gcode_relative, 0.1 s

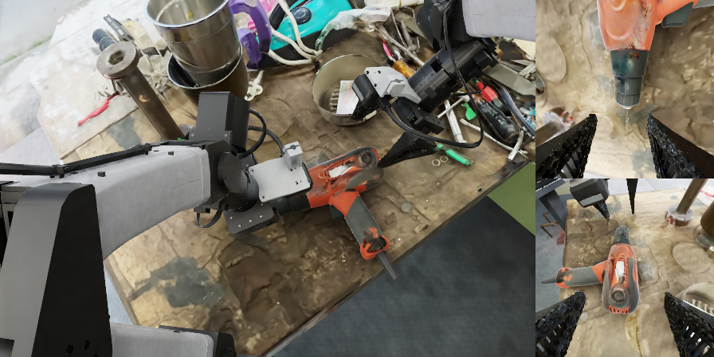R 362 41 107, -32 72 -62, 91 41 -1, 94. L 266 219 86, 30 0 -96, -88 -39 -27, 61. Camera -9 41 677, 46 24 -86, 10 -97 -22

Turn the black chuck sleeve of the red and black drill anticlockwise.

T1 G91 G1 X-2.1 Y2.8 Z-8.2 A0.1 B-0.2 C0.0 S94.0
T2 G91 G1 X5.7 Y-0.3 Z0.9 A1.9 B-5.2 C0.5 S59.5
